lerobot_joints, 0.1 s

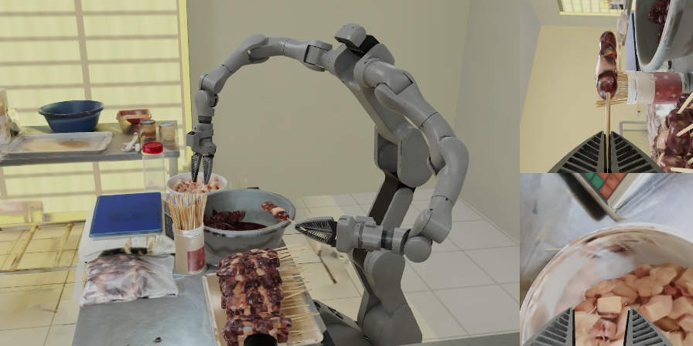R joints 57 -64 -131 -97 78 -52 15, 505 -335 119, 14 12 -98, 65 -76 0, 49. L joints 82 50 -27 -67 90 -65 63, 384 404 225, 77 -64 -1, -1 1 -100, 2. Camera 968 1692 905, -32 -88 -34, -94 34 0
{"right_j1.pos": 57.2, "right_j2.pos": -63.6, "right_j3.pos": -131.3, "right_j4.pos": -97.1, "right_j5.pos": 78.5, "right_j6.pos": -51.7, "right_j7.pos": 15.0, "right_grip.pos": 40, "left_j1.pos": 82.0, "left_j2.pos": 49.6, "left_j3.pos": -27.5, "left_j4.pos": -67.1, "left_j5.pos": 89.9, "left_j6.pos": -65.2, "left_j7.pos": 63.5, "left_grip.pos": 2}

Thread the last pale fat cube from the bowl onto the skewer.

{"right_j1.pos": 56.4, "right_j2.pos": -64.0, "right_j3.pos": -131.3, "right_j4.pos": -96.9, "right_j5.pos": 78.8, "right_j6.pos": -51.7, "right_j7.pos": 14.1, "right_grip.pos": 41, "left_j1.pos": 82.0, "left_j2.pos": 49.6, "left_j3.pos": -27.5, "left_j4.pos": -67.1, "left_j5.pos": 89.9, "left_j6.pos": -65.2, "left_j7.pos": 63.5, "left_grip.pos": 0}
